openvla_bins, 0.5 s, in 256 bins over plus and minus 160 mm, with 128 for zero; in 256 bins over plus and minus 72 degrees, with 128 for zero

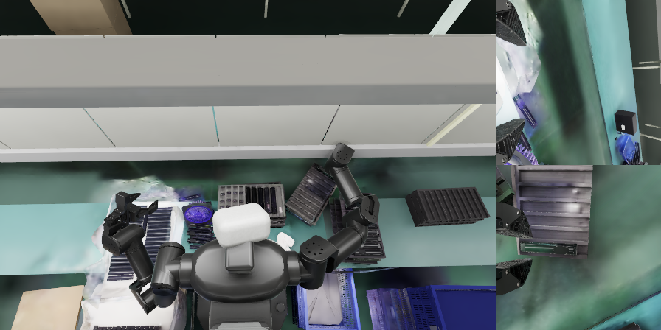R 447 1 1406, 7 28 96, 53 -82 20, 27. L -479 153 1265, 29 -40 87, 94 31 -17, 92. Camera 1440, 1 -47 -88

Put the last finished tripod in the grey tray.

141 151 195 128 130 132 73 128 128 128 128 128 128 255
